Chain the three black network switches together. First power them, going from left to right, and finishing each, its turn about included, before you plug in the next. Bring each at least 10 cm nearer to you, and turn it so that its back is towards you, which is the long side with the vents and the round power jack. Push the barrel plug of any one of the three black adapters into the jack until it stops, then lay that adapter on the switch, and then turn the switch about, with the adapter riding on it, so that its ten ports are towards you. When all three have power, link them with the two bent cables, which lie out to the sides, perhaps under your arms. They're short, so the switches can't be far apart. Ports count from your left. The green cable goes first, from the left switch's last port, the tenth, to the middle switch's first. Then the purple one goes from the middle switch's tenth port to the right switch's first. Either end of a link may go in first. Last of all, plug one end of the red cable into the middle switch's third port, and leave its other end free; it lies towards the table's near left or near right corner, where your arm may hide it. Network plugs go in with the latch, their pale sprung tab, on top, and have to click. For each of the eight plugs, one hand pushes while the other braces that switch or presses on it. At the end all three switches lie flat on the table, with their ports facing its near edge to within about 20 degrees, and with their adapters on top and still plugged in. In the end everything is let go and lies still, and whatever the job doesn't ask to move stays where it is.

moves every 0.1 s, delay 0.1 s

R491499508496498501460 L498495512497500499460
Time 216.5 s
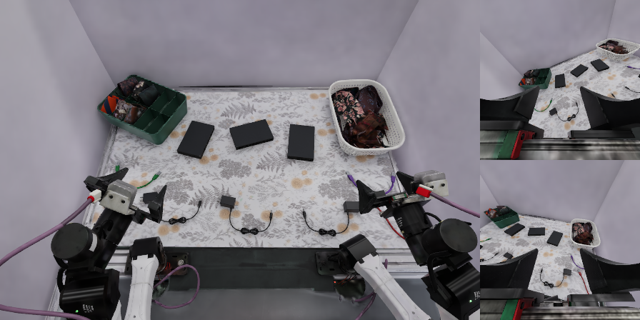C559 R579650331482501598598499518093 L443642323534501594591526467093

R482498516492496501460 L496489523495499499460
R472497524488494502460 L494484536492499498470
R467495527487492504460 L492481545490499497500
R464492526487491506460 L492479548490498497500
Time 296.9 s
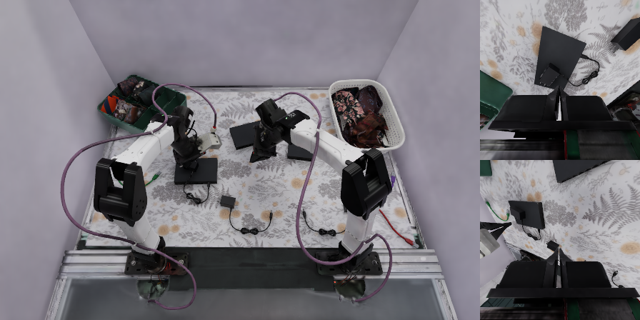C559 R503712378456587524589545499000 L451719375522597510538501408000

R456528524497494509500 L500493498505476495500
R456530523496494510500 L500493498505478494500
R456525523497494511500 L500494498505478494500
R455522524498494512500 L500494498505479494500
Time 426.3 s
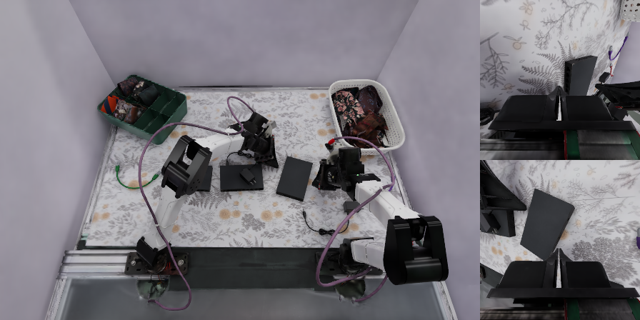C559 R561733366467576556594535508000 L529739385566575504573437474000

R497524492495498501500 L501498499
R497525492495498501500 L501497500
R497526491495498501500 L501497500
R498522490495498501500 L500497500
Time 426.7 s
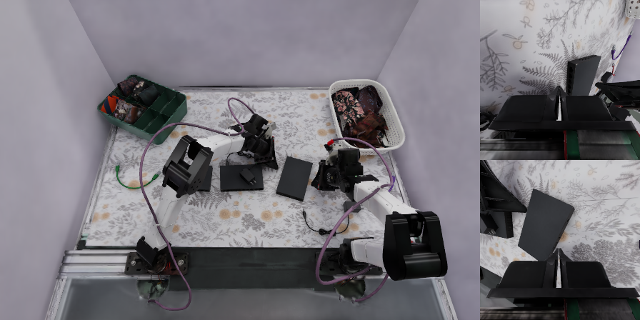C559 R561736367467576556594534508000 L529739385566575504573437474000

R498519491495498501500 L500497500
R498516491495498501500 L500497499
R497516490495498501500 L500497500
R497517489494498501500 L500497500
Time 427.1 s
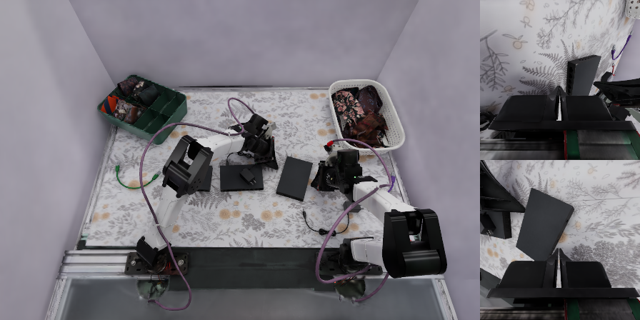C559 R561736367467576557593534508000 L529739385566575504573437474000

R498517489494498501500 L500497500
R498515489494498501500 L500497500
R498509493497498501500 L500498500
R498502497 L500498500
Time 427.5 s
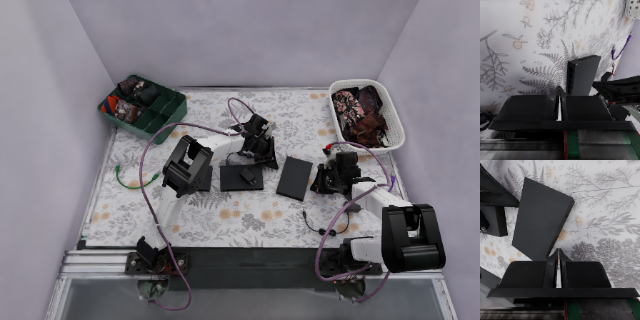C559 R561741364466578552593536507000 L529739385566575504573437474000

L500498500
L500498500
L500498500
L500498500
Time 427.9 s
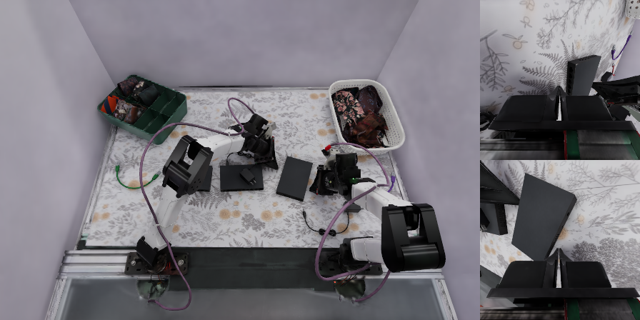C559 R560741364465578552593536509000 L529739385566575504573437474000

L500498500
L500498500
L500498500
L500498500
L500498500
L500498500
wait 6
R496501504 L510500497500501498500
R491502508 L519503494500502497500
R488502507501501500500 L524502491499503496500
R487502504502501500500 L527502491499503495500
R487500500503503500500 L525503500497502494500
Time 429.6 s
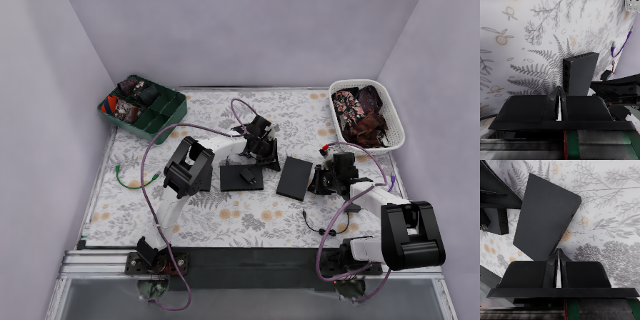C559 R557741365463577552593536512000 L533738381567575502572436472000

R488499496503504500500 L522506509496500494500
R482498493504504501500 L526507510495501492500
R479498492503504502500 L528511506493501492500
R477498494503504502500 L528512501491502491500
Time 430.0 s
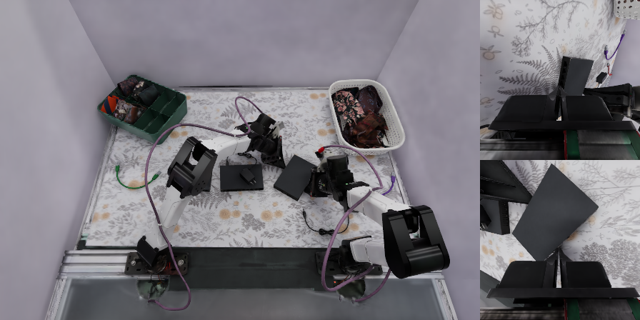C559 R554741362466576555594533512000 L537737385569572504570435471000

R477498497502505503500 L530510498491502490500
R478500500502506502500 L531510494490503490500
R479502502501506502500 L533510490490503489500
R479501506502506501500 L534511488491503490500
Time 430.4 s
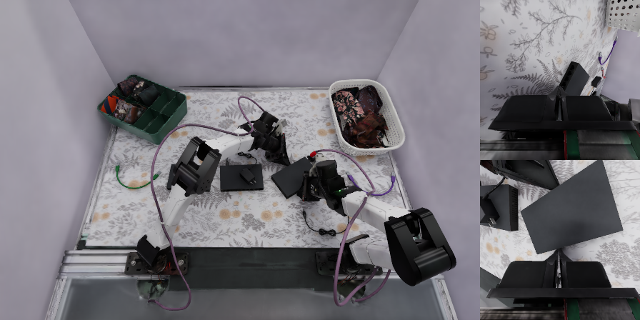C559 R546741360465575556593534513000 L543737388573568502566430475000

R479499510502507501500 L535512486491503490500
R481497511502507501500 L535512485492504491500
R483496511502507500500 L534513484492504491500
R492496508501507500500 L524515486492503494500
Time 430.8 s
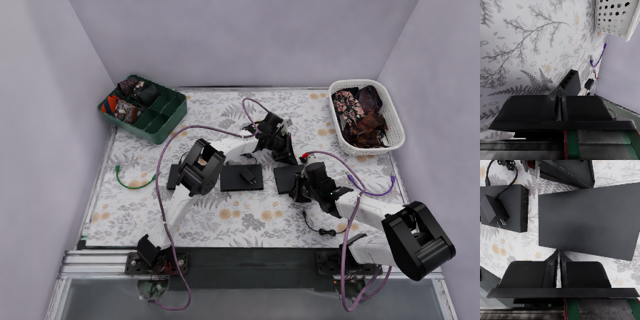C559 R540741360464574557593535513000 L550736387578563501561425476000

R498496505501506500500 L513517490493502497500
R503497501500506499500 L506517498494501499500
R504498498499505499500 L503517504495500500500
R504499495499504498500 L502517507496500500500
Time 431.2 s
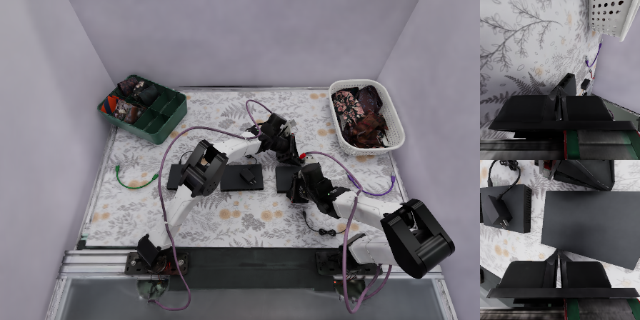C559 R539740359464573558593536512000 L553735387580561500559423477000

R505501492498504498500 L500519509497499501500
R505504490497503498500 L498521510497499501500
R507506490496504497500 L497522509497499501500
R505505495497503498500 L498520506497499501500
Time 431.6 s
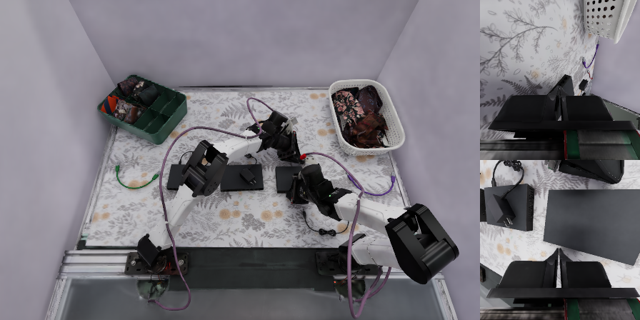C559 R539740357464573558593536512000 L554734388580560500558422476000

R503503500498503498500 L499518504497499500500
R502502502498503499500 L499517503
R502501502498503499500 L499517503
R502502502498503499500 L499517504
R502501502498503499500 L499517504
R502502502498503499500 L499517504
R502502502498503499500 L499517503
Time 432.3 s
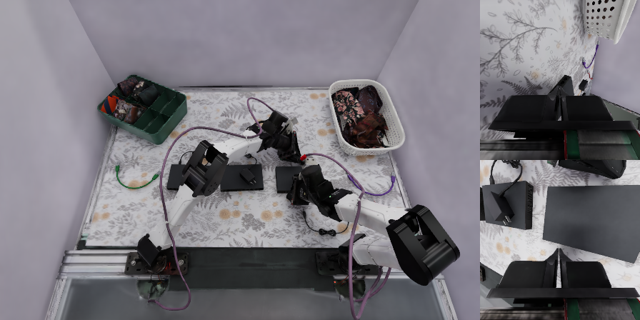C559 R539740357464574557593536512000 L554734388580560500558422476000

R501501502 L499515503
R501500502 L499509504
R500498503 L500500504
R500497504 L500496504
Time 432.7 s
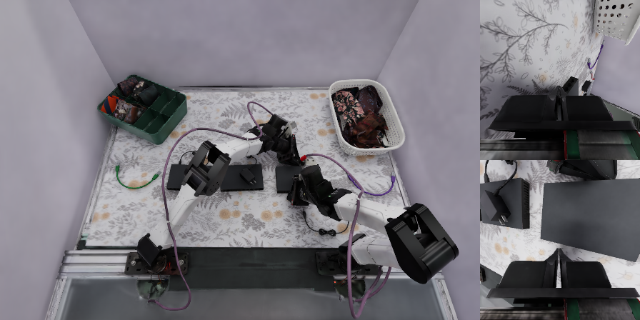C559 R539741357466575556593535509000 L553739388580560498559422479000

R500498503 L501496503
L501497502
L501497501
hold
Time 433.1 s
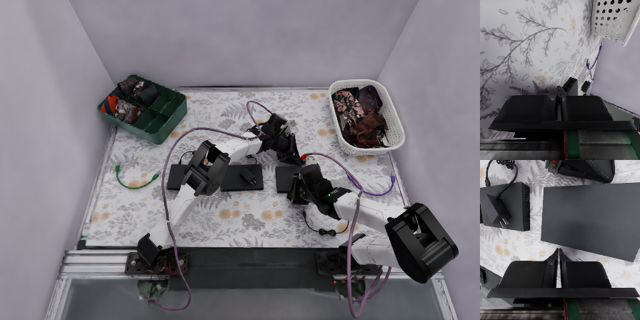C559 R539740357466575557593535509000 L554738389580560499558421479000

hold
hold
R502496496500500500530 L496497501
R504493493500500500530 L492494504
R508486487500500500526 L485489507
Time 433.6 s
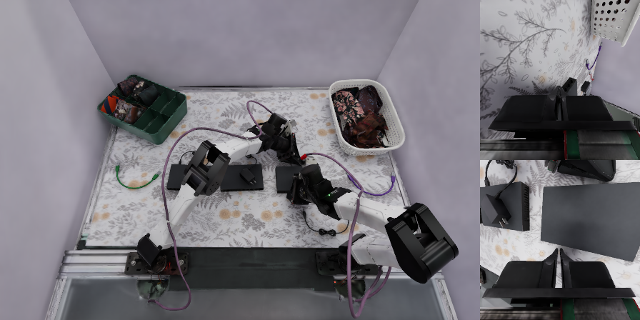C559 R539740357466575557593536508028 L553738389580560499558421479000

R512482480 L479484509
R512475481 L478476507
R510472483 L480467504
R512479481500502493500 L495458498503502499500
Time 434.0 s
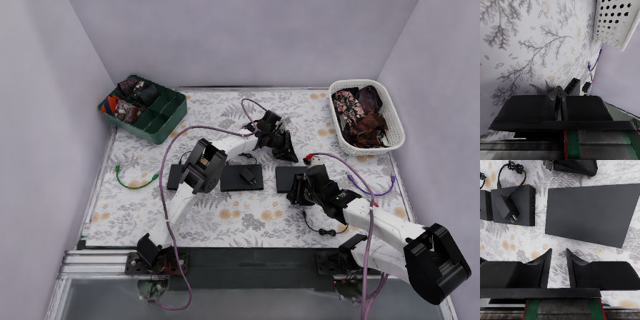C559 R541731354465573559593537509030 L547739393579561500560422482000

R515487479502504487500 L511449493507503498500
R519498474503505483500 L530452492513503497500
R523503477504507481500 L539459492516502498500
R525504483505509482500 L544470488517502499500
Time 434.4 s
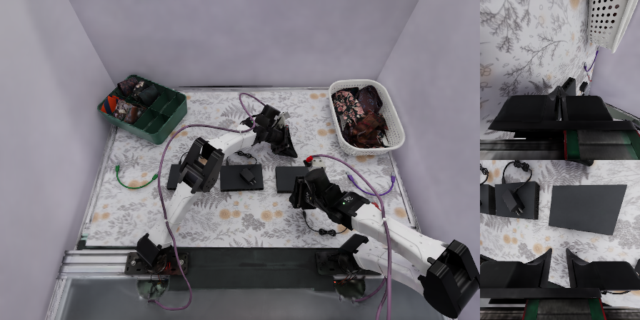C559 R543727347473574561596526511030 L551731395580560503559422477000

R522503490504509487500 L534480489513502500500
R522502490505509486500 L524496494510500501500
R522501490507509486500 L515511500508499502500
R520500488507508485500 L510520503507498503500
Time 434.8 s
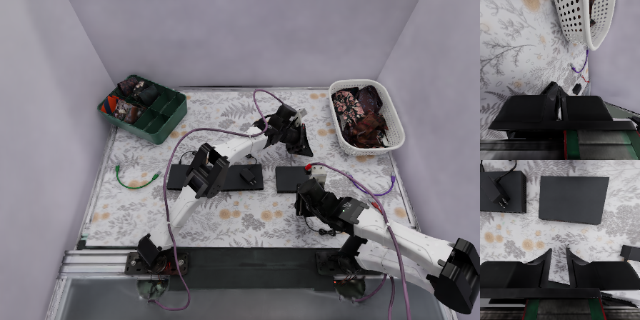C559 R548728343487575565599512507030 L561725391582557507556424468000

R517503493506507490500 L508519502505499503500
R517505500505508493500 L506512501504499502500
R514509502503507496500 L506503499504500501500
R512513501502505496500 L506499498504501500500
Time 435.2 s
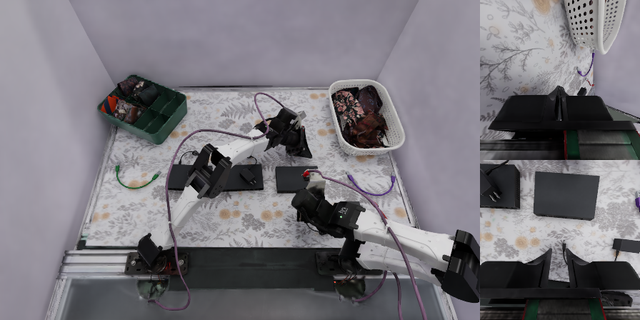C559 R550728341493572569600505504030 L561730392580559510559426468000

R511516500501503497500 L506498497504501500500
R510519499501502497500 L506499497504501500500
R508517499501502498500 L505499496503501500500
R506512500 L504499496
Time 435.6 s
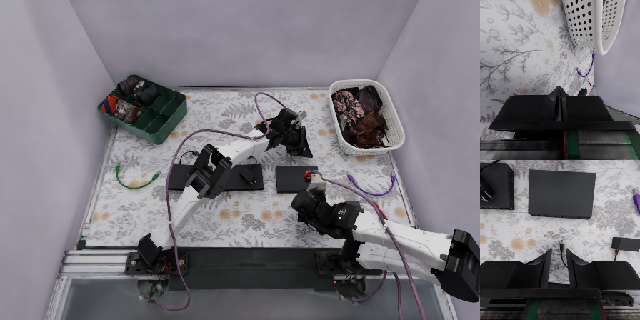C559 R552731341495572569600504503030 L562730392580559511558426466000

R505509501 L502500498
R505508501
R506508500 L498500501
R507508500501501497500 L498500501
